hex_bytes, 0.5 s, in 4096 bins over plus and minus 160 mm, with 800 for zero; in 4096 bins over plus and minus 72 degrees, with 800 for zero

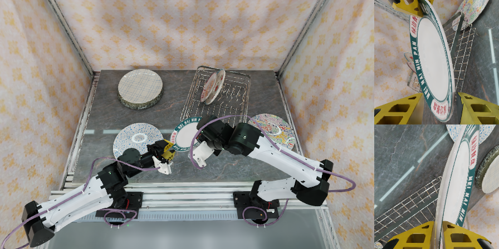R 70 720 335, -35 84 42, -71 -53 47, 4. L -50 758 314, 81 20 55, 15 84 -53, 29. Camera 971, 1 87 49, 100 -2 0

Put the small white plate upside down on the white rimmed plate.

5247947A273383AADDFFF8037BD6F38247F97F2B13
